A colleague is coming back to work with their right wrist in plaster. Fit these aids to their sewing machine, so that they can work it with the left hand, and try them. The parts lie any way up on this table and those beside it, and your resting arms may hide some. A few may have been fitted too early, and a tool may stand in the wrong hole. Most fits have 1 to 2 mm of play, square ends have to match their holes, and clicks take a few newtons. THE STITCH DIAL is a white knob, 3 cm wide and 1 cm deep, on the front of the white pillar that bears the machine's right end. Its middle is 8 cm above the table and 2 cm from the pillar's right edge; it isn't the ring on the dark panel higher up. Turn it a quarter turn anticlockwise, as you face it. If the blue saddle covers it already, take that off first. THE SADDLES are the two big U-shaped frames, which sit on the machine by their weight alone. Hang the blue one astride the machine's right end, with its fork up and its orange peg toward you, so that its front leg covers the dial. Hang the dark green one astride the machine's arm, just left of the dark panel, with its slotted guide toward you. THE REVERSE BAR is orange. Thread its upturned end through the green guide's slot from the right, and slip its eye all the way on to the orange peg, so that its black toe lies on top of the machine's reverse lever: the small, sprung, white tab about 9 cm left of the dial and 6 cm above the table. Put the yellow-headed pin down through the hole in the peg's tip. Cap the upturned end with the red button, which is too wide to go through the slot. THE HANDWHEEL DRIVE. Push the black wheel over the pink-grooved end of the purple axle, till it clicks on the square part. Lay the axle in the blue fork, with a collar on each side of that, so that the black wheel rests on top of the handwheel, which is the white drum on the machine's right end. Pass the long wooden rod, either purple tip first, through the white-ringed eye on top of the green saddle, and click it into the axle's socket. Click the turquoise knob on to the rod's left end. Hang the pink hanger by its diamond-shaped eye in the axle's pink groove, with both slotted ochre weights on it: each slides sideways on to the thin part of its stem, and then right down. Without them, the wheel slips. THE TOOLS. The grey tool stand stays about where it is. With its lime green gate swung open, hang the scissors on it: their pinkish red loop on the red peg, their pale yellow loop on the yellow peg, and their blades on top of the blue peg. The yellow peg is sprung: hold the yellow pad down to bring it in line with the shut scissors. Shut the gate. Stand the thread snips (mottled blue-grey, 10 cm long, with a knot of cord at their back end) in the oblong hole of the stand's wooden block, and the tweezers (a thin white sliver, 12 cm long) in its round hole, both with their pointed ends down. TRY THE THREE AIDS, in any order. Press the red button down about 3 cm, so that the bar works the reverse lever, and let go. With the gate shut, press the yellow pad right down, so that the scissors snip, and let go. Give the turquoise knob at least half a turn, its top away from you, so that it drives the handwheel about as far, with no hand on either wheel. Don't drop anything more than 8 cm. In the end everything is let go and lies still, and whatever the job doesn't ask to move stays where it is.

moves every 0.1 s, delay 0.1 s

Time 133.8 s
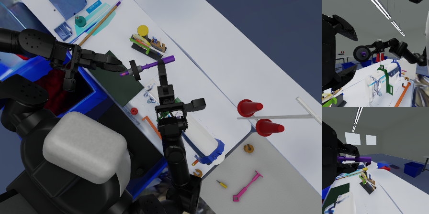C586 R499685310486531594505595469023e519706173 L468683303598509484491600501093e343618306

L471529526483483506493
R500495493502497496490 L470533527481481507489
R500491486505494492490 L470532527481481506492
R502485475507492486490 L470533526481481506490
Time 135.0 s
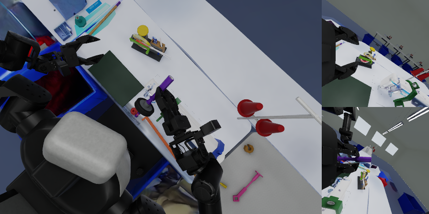C586 R500671280462525589564576506023e537673142 L434717338580542542505566425065e345613304

R522500467498488478490 L471530524482481505493
R524501467496488479490 L472529524482482505490
R526501468496488479490 L473528525482482505493
R527503468495488479490 L472528526483482505490
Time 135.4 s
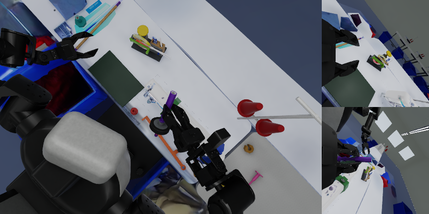C586 R507671265454541579582554520023e539655135 L421729349563560549525544414055e345614305

R528504469494488479490 L474527525483482505493
R529506470492488480490 L473527526482482505491
R529508470491488480490 L475526527482483505493
R530513470489488480490 L474526528483483505490
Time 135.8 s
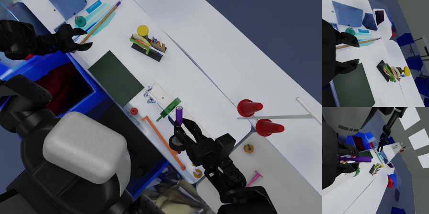C586 R517674251454562564589531533023e540640134 L409742359544578544547522415045e346616307

R529517471488487481490e489447498 L476525529484482504493
R531524471487487481490 L477525527485483504495
R531525473487487482490 L480524526486485504500
R533529475487487483490 L485523522488488503500
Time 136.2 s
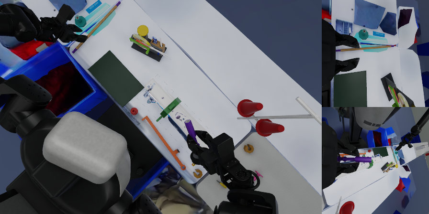C586 R529682240465583544587512547023e536622134 L398753369528590532567505426038e347623312

R535532476487487484490 L490521520492491502500
R534535477487487485490 L496520513496495501500
R534534479488488486490 L502518507
R525533485491492491490 L502511501
